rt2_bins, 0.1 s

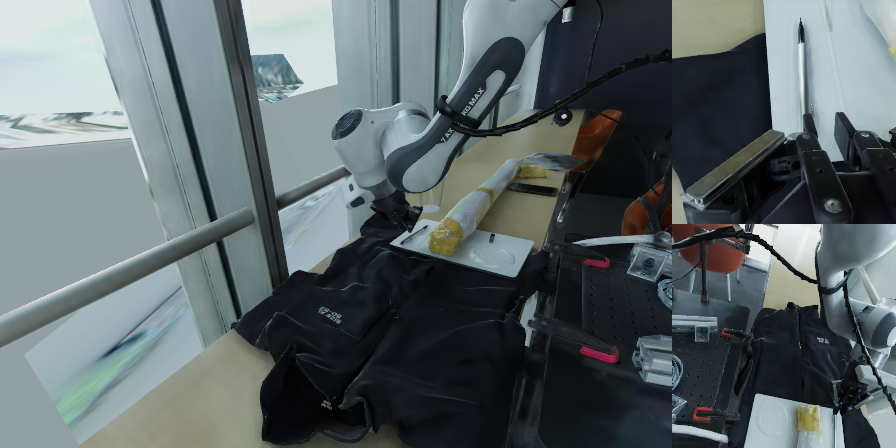R 660 -57 75, -8 -57 -82, -100 9 3, 21. Camera 328 621 443, 58 -70 -42, -79 -60 -8

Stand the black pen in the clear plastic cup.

0 128 128 125 128 128 128 175
